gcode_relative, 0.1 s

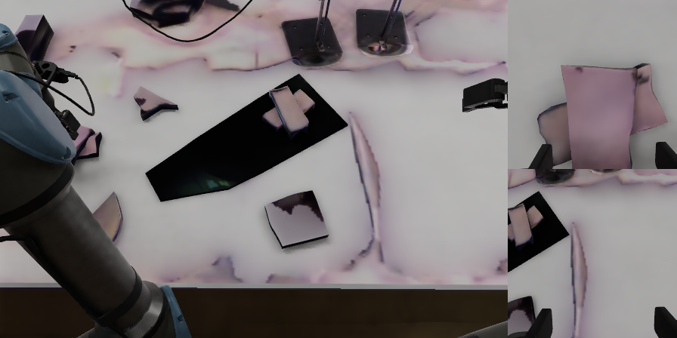R 378 -371 421, 48 1 -88, -2 -100 -2, 88. L 575 532 84, -1 2 -100, -26 -97 -1, 88. Camera 1 -1 862, 51 1 -86, 1 -100 -1

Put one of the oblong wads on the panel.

T2 G91 G1 X0.0 Y-0.4 Z0.7
